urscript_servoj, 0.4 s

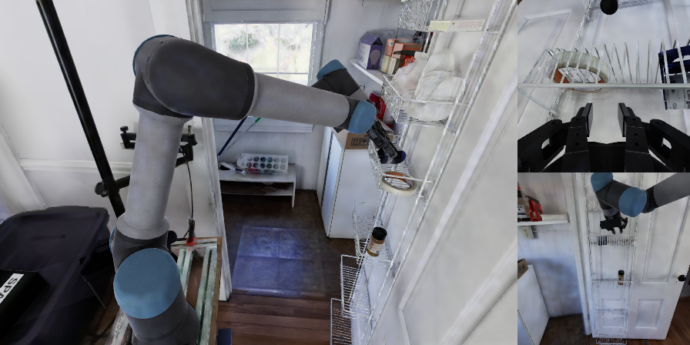R joints -149 -69 86 -131 -133 227, 610 323 319, 60 -44 -67, 48 87 -14, 30. Camera 209 -319 650, 3 85 -53, 100 -3 0
servoj([-2.6077, -1.2066, 1.5063, -2.2832, -2.3176, 3.9576])
rq_move(165)

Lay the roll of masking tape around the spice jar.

servoj([-2.6856, -1.1439, 1.4610, -2.2005, -2.1912, 4.0230])
